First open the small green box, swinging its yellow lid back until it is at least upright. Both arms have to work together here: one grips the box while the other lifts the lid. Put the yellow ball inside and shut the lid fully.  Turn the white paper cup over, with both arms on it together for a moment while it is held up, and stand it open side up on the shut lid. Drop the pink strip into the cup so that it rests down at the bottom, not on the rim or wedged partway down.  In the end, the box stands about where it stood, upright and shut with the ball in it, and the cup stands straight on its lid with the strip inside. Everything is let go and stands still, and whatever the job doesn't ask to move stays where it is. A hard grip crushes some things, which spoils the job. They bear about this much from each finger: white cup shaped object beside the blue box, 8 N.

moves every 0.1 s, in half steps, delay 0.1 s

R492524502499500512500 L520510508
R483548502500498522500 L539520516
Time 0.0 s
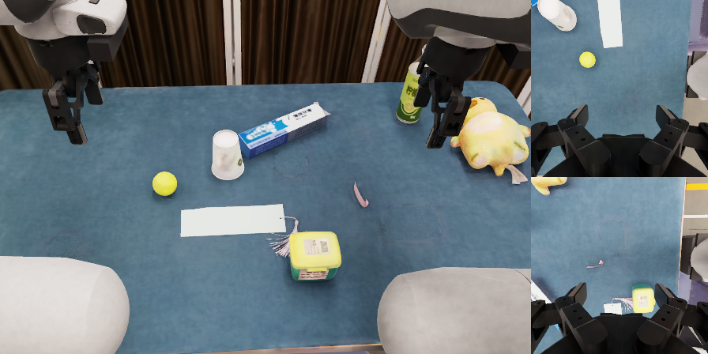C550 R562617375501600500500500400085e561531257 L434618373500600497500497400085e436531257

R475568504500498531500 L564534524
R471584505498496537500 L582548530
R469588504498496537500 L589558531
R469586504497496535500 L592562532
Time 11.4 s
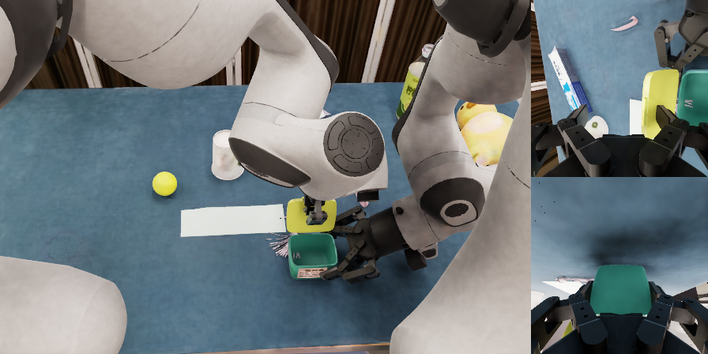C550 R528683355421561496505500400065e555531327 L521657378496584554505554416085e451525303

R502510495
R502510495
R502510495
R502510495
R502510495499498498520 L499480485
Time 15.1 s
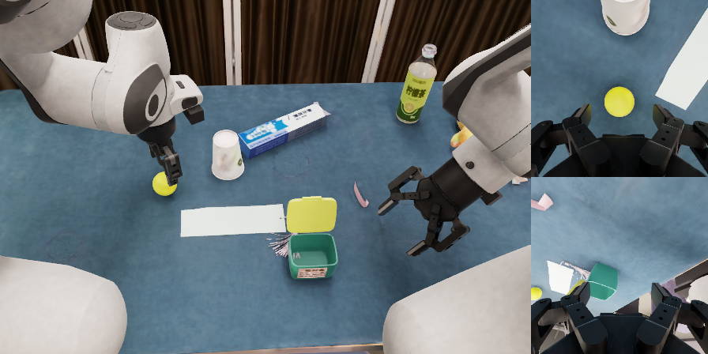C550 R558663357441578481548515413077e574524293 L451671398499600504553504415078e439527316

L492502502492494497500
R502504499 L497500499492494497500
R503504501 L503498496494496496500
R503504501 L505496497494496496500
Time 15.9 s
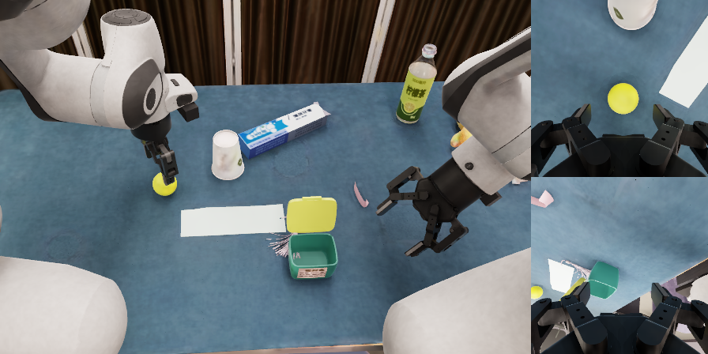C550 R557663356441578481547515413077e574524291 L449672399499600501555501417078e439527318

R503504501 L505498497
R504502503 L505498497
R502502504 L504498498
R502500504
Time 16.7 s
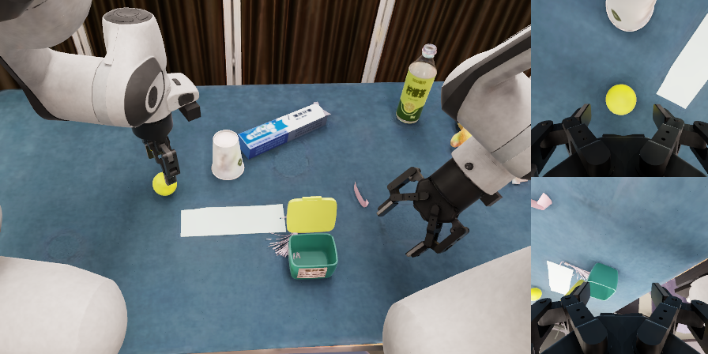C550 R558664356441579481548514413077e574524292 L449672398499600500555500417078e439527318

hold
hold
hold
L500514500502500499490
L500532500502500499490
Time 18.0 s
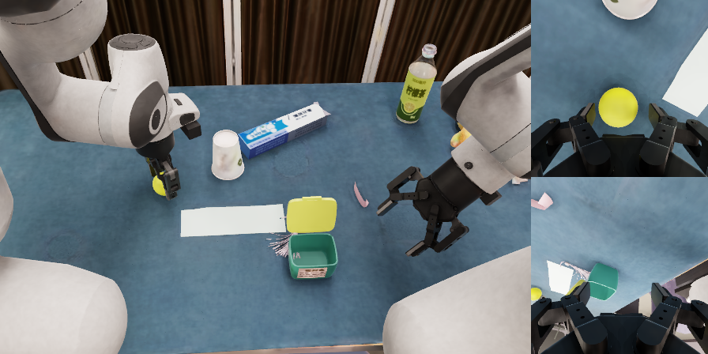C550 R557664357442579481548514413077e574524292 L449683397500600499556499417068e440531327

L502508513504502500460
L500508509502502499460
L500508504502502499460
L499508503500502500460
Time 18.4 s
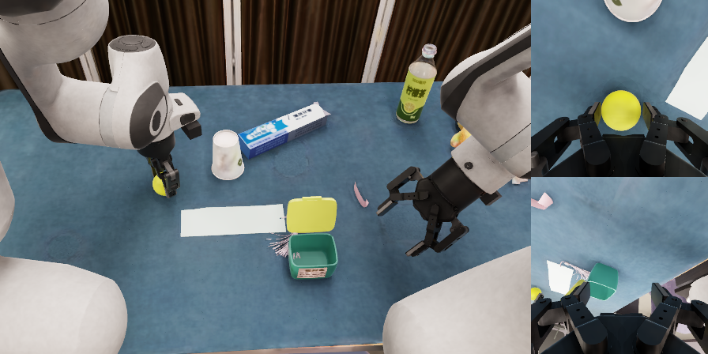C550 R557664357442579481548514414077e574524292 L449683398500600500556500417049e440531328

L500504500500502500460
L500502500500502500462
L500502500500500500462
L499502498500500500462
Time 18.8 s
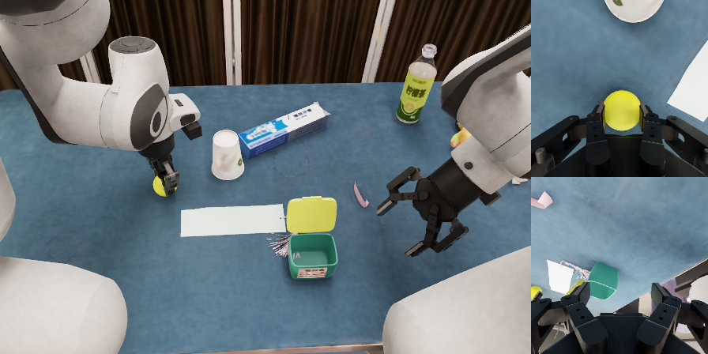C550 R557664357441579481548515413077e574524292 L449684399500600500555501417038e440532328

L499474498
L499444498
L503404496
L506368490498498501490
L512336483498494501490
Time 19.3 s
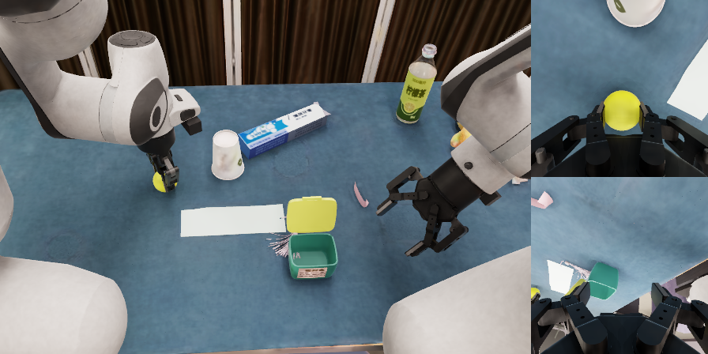C550 R557664357441579481548515413077e574524292 L449680400500600501555501417038e440530325

L516320474500492500490
L514360470500492500490
L516362465500490500490
L518364460497488499490
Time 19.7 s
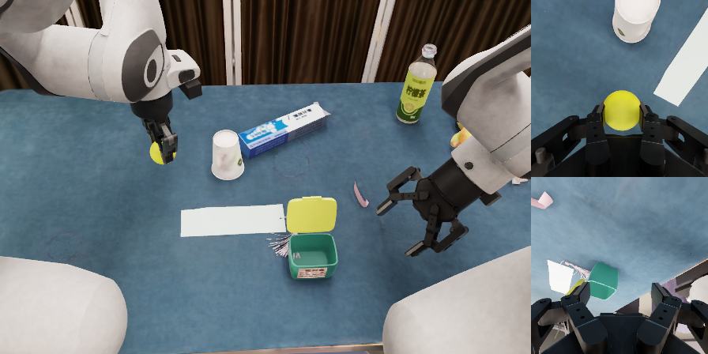C550 R557664357441578481548515413077e574524292 L451659401500600502556501417038e438525308

L529354454496484500490
L538340454498482501490
L559344444498474501490
L573354432498468501490
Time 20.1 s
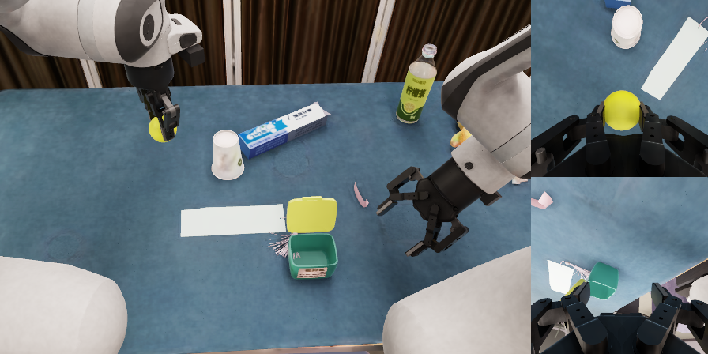C550 R557664357441578481548515413077e574524292 L455641399500600501561501421038e437523294

L582390423498464501490
L583420420498462501490
L580444422496460502490
L576466424496460502490
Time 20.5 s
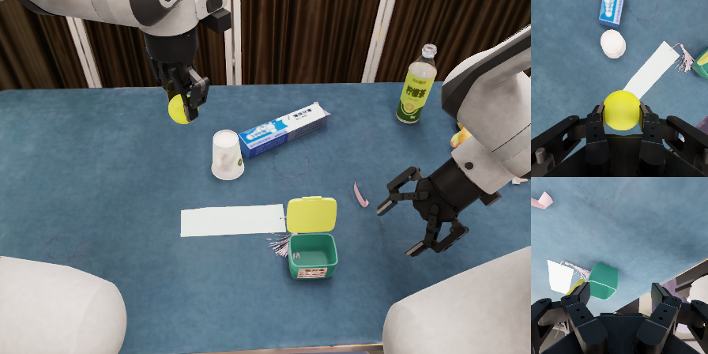C550 R557664357441578481548515413077e574524292 L468626392501600502572501430038e438524281

L574476425496458502490
L574484425496458502490
L573486423496458502490
L572488421497458504490
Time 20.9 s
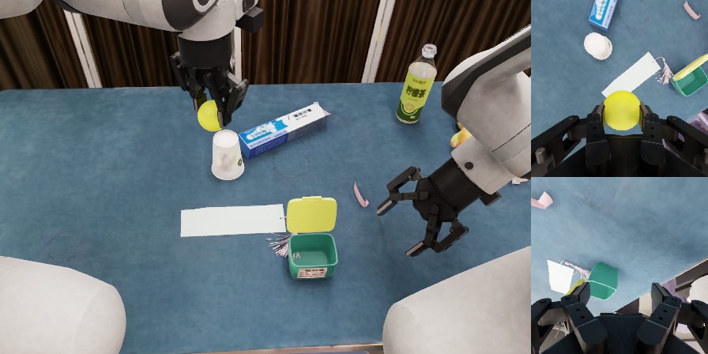C550 R557664357441578481548515413077e574524292 L481623385501600501583500444038e439525277

L569488423497460504490
L568488421497458504490
L567488424499458503490
L566488427500458504490
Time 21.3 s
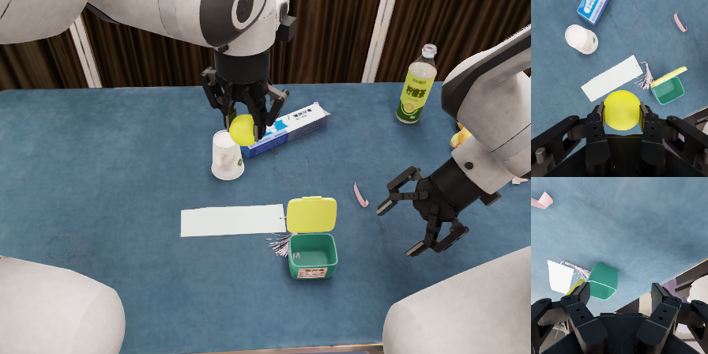C550 R557664357441578481548515413077e574524292 L494624377502600500591499460038e440525275

L567496428500458504490
L566502431500458504490
L567510433499460503490
L562526440499462503490
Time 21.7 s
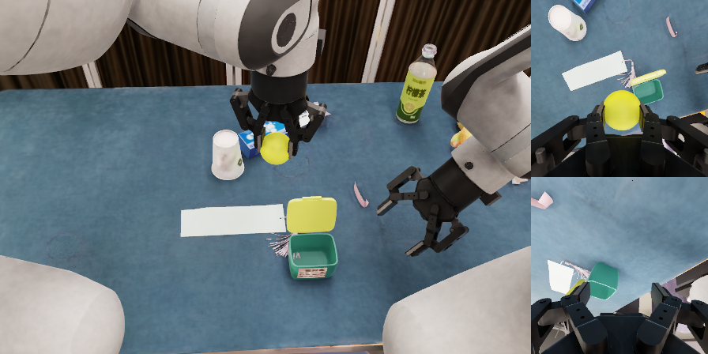C550 R557664357441578481548515413077e574524292 L506625368501600500597499477038e442526273

L557542449499464503490
L556556456499466503490
L543574465499470503490
L530588471499476503490
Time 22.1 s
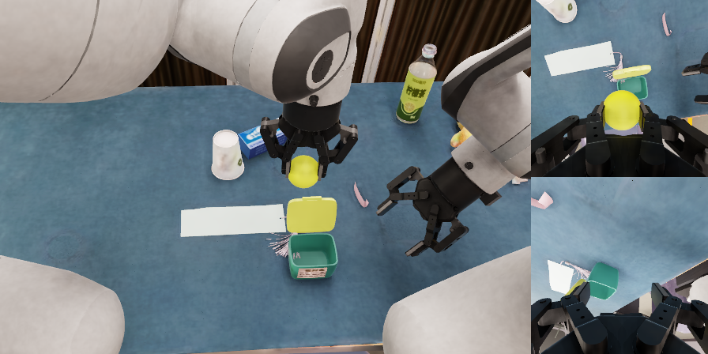C550 R557664357441578481548515413077e574524292 L517630360501600500600499491038e445526274

L520598477499478503490
L504574485499482503490
L497572490500484504490
L495566494503488505490
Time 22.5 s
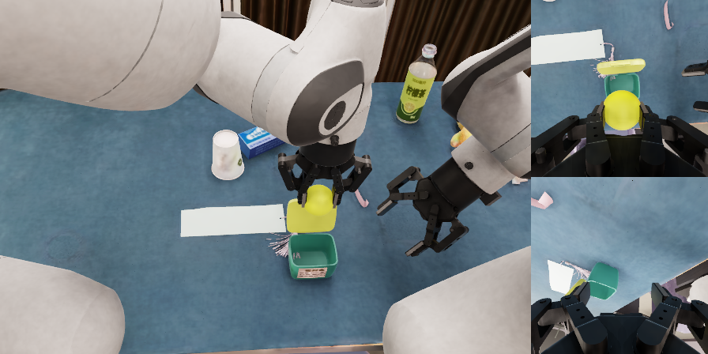C550 R557664357441578481548515413077e574524292 L523642357502600499600498498038e448525282

L494564496504488504490
L491562496504490507490
L487552497504492507490
L486544498504492507490
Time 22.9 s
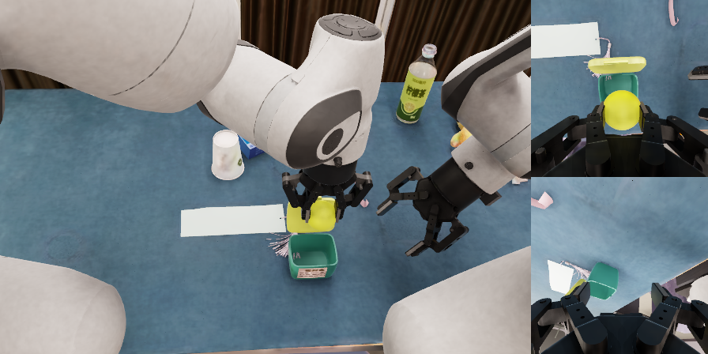C550 R557664357441578481548515413077e574524292 L525650356502600498600498502038e450524288

L487536500503492505490
L484532499505494506490
L482528500505494506490
L481528498505494506490
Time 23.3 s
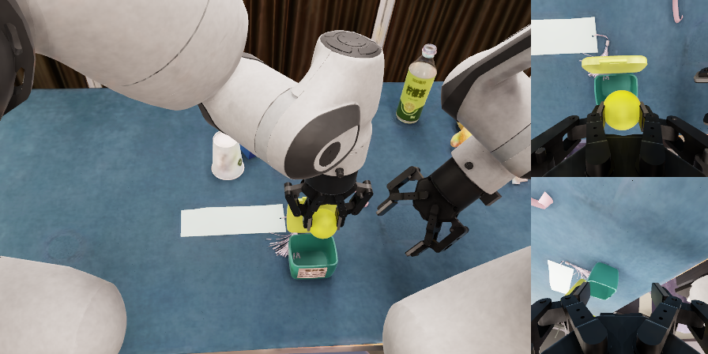C550 R557664357441578481548515413077e574524292 L526655355503600498600497504038e451525294

L481526498504494507490
L481526498504494507490
L480520501504496507490
L480514501505496506490
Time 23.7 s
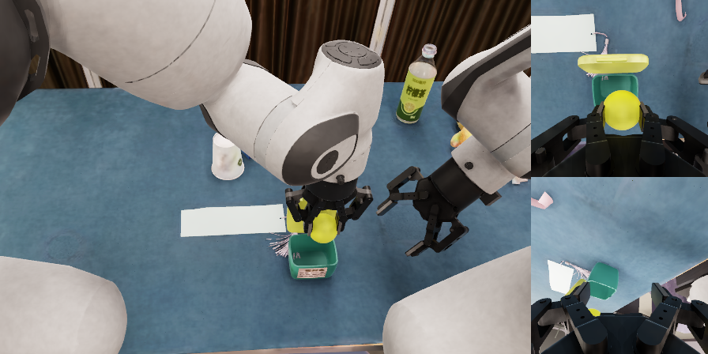C550 R557664357441578481548515413077e574524292 L526658355502600498600498505038e452525296

L479510502505496506490
L479506502505496506490
L478506500505496506490
L478506500505496506490
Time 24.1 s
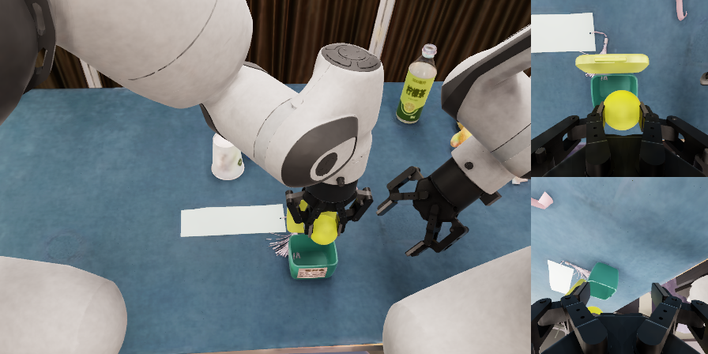C550 R557664357441578481548515413077e574524292 L527659355502600498600498505038e452525298

L480504501505498506490
L485502501504498504490
L489498501
L492496502
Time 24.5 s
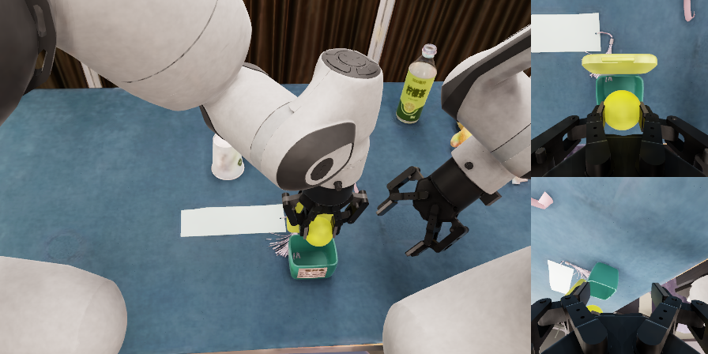C550 R557664357441578481548515413077e574524292 L525660355500600499600500506038e452525298

L495494503
L496494502
L498496501
hold
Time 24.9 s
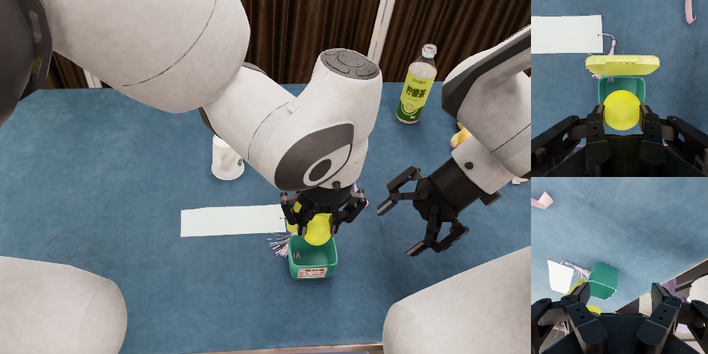C550 R557664357441578481548515413077e574524292 L524659355500600500600500507038e452525297

hold
hold
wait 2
L504522498
L504542498
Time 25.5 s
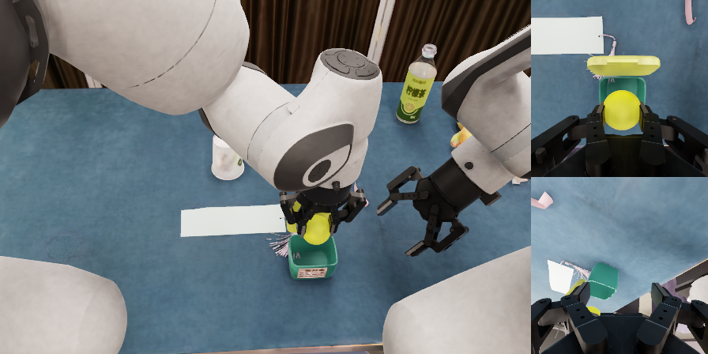C550 R557664357441578481548515413077e574524292 L524659355499600501600500507038e452525296

L504564498
L507580496
L511586495492498497490
L515584495491498496490
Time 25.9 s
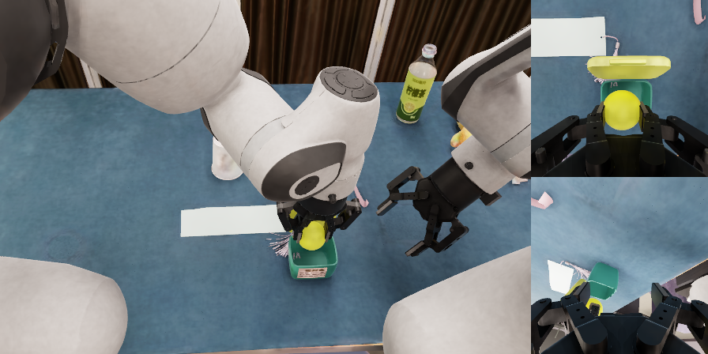C550 R557664357441578481548515413077e574524292 L522665355498600504600502506038e453526302

L516568496491498496490
L515554499491498496490
L517534498494498496490
L519520502494500496490
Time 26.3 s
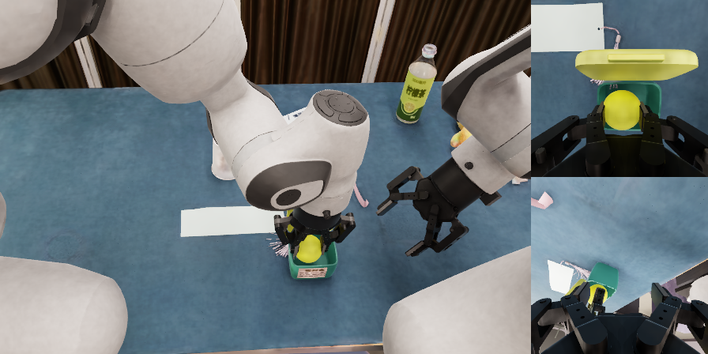C550 R557664357441578481548515413077e574524292 L522674355498600502600502507038e453528314

L519512502496500497514
L500500500500500500514
L500500500500500500514
L500500500500500500507
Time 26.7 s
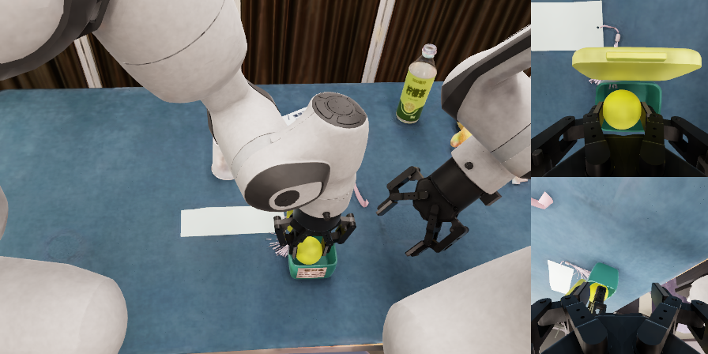C550 R557664357441578481548515413077e574524292 L522675355499600502600501507048e453528315

hold
hold
hold
L502478499497502499500
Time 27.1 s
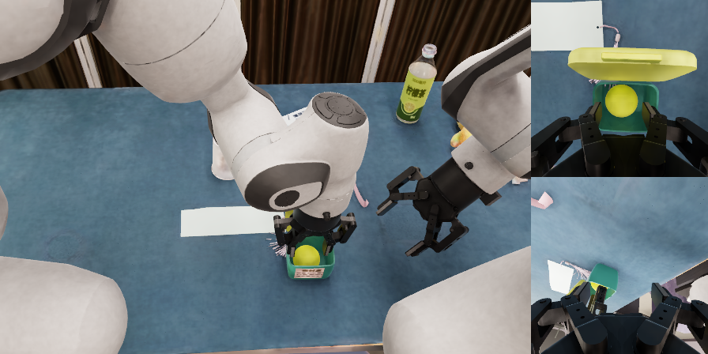C550 R557664357441578481548515413077e574524292 L522675355499600502600501507052e453528315

L503456501497504499500
L503428505497506499460
L496408511498508501460
L493396521500508504460
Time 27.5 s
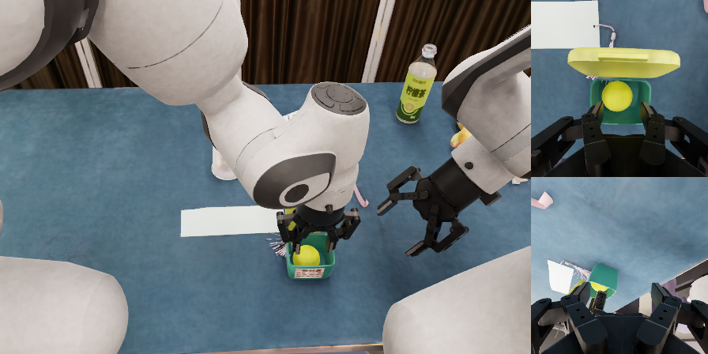C550 R557664357441578481548515413077e574524292 L523670354501600499600499507043e453527309

L493390530502508504462
L496390533502506504472
L497414553498506501482
L497436571496504502492
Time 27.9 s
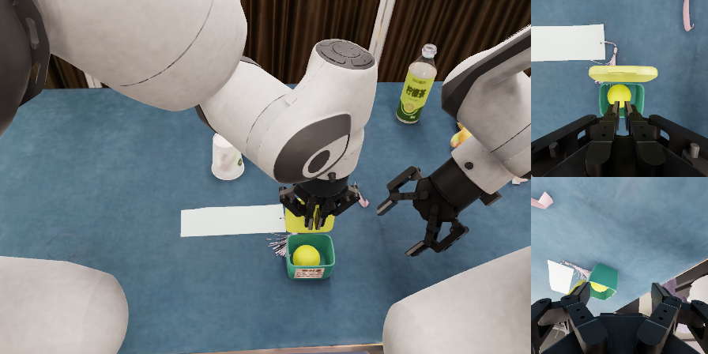C550 R557664357441578481548515413077e574524292 L522656359500600502600500505005e452525295

L497458584493504499500
L499490592491504500500
L501516596491504500500
L507532581488504499499
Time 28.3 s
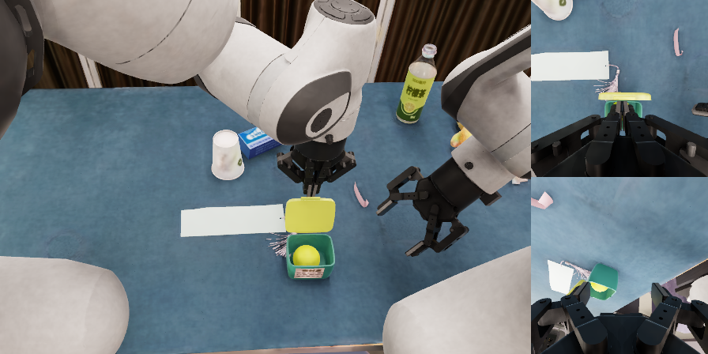C550 R557664357441578481548515413077e574524292 L521649370499600505600501505001e451525295

L513558545487502497499
L520578513487500497499
L522566473491500496499
L523544444494500496499
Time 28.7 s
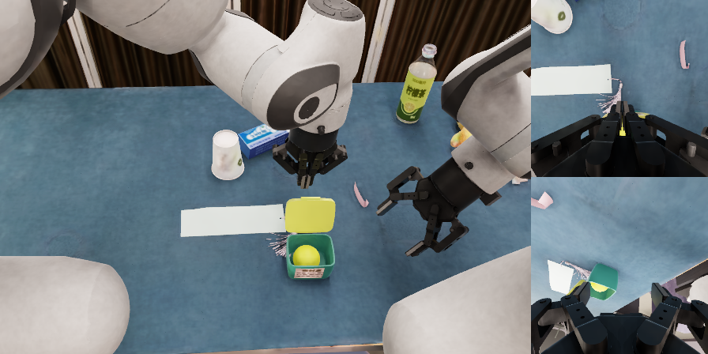C550 R557664357441578481548515413077e574524292 L519655377498600502600502504001e451526306

L521526427
L516514416
L511512414
L504514418
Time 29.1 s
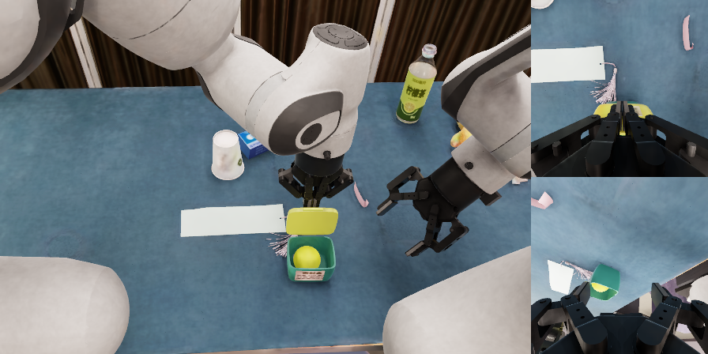C550 R557664357441578481548515413077e574524292 L522660367499600499600501503001e451526308

L499524427
L497532436
L499540453
L501544466
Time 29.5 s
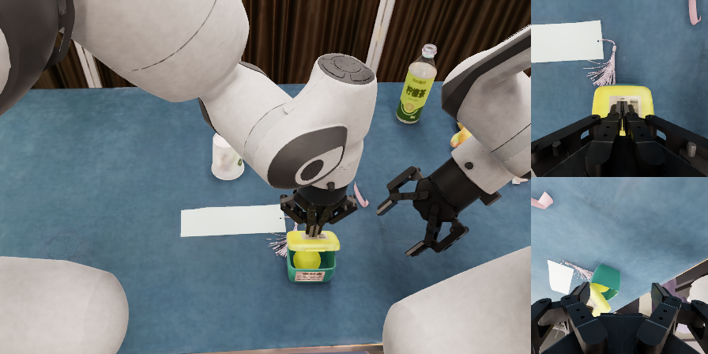C550 R557664357441578481548515413077e574524292 L523664357499600500600501503001e452525303

L502538481
L508536489
L512532492494500496499
L512532496494500496499
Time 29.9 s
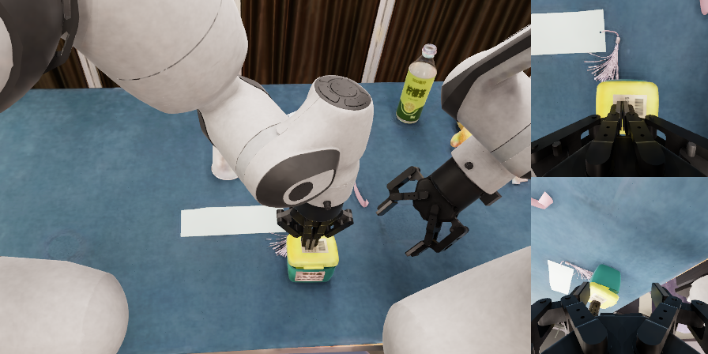C550 R557664357441578481548515413077e574524292 L521668354498600502600502503001e453526304

L510526497494500496499
L509520500
L509516500
L509516500
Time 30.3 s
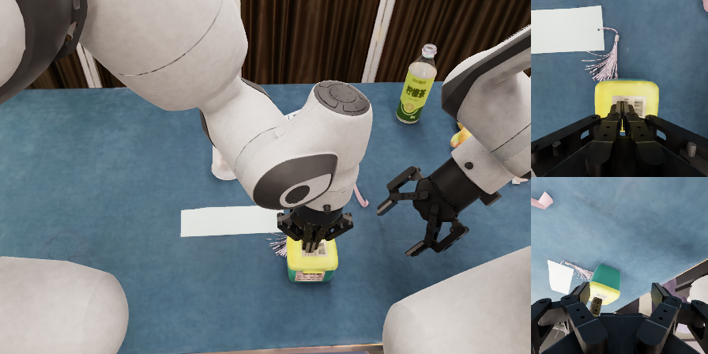C550 R557664357441578481548515413077e574524292 L522669354498600502600502503001e453526307

L509486500
L508458498
L496432506496502488540
L481410516500504482540
L478420518503504483540
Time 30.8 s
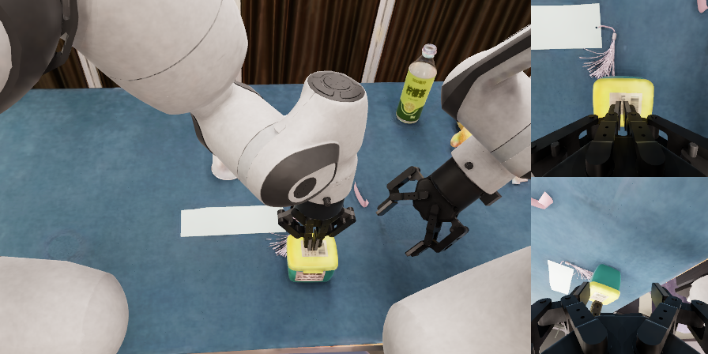C550 R557664357441578481548515413077e574524292 L523666354503600498600497505010e452525302

R487500509504496498500 L457436521505504475540
R474500520504490496500 L445454523503506465540
R452498538509482491500 L436468525502506459540
R435498553514476488500 L434476529503506456540
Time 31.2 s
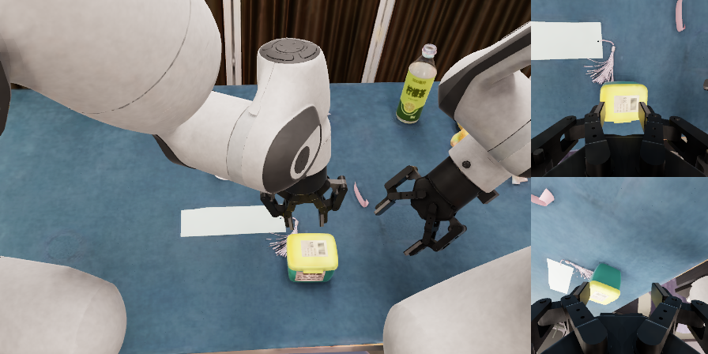C550 R556663357442579480550515415077e574524293 L518656358517598500598483505047e449524287

R436502555513480487500 L449484523504506462533
R434504560515480486500 L459484521504506464524
R433506563514480484500 L467484519504506464515
R432506565516482483500 L470482520504504462506
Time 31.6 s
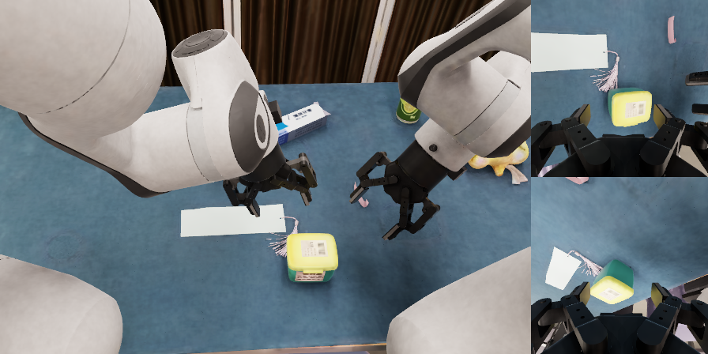C550 R546662364449583477563518424077e571524296 L509654363536593500593464504082e444524284

R428506570516480483500 L467482519501504462500
R426506571516480483500 L466480517500506460500
R428506570517480485500 L470478515500506460500
R427506572517480485500 L470478517502506459500
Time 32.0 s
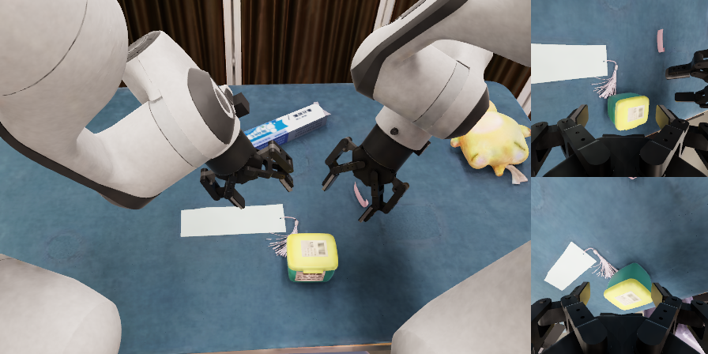C550 R535662371458588476574518435077e566524301 L502653368551586502586449504085e440524284

R426506575519480484500 L470476520501506457500
R428506574517482485500 L469476522501506457500
R426504575518482482500 L466476526501504457500
R427504577518480482500 L465478529503504456500
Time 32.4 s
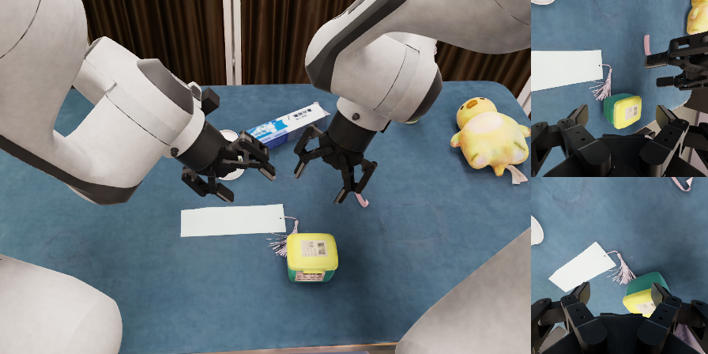C550 R524661380466591478583518448077e560524306 L496650370565576501576435503085e437523286

R431504577518480482500 L466482530503504456500
R429504578520478481500 L467486532503504456500
R430502580520478481500 L465486538501504457500
R430502580521480483500 L468486543502502459500
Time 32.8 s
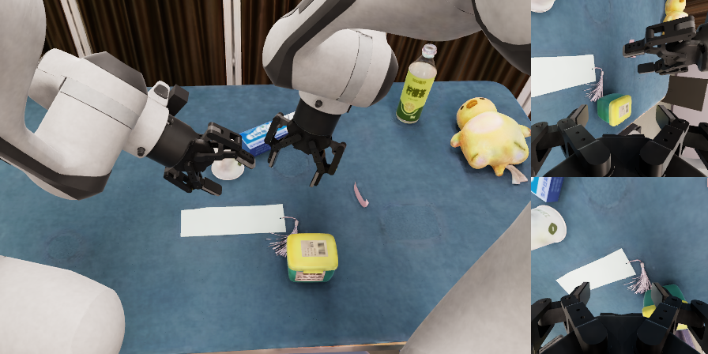C550 R513661388475595480591515461077e553526312 L490647372578562501562422502085e435523290

R427500581521480483500 L466486548502502459500
R425500582521478483500 L462488550503504456500
R427500581521480485500 L462490548502504459500
R423498583521478485500 L455494549502504459500
